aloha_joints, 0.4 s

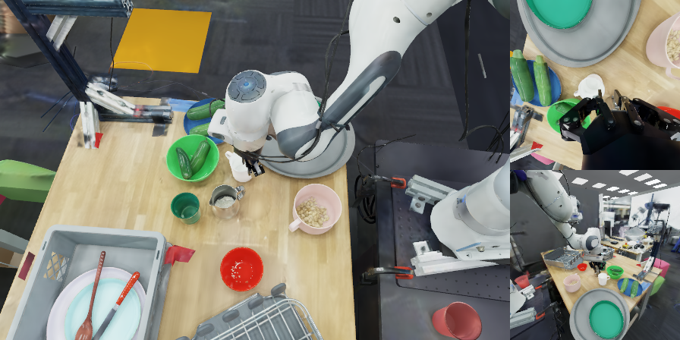R joints -52 34 43 -123 -44 143 -12, 555 -84 116, 1 -5 -100, -55 83 -5, 34. Camera 480 323 909, 6 -45 -89, -99 -14 0
[-0.908, 0.599, 0.752, -2.148, -0.768, 2.489, -0.208, 0.38]

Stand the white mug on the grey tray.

[-0.837, 0.689, 0.652, -2.113, -0.867, 2.568, -0.135, 0.38]
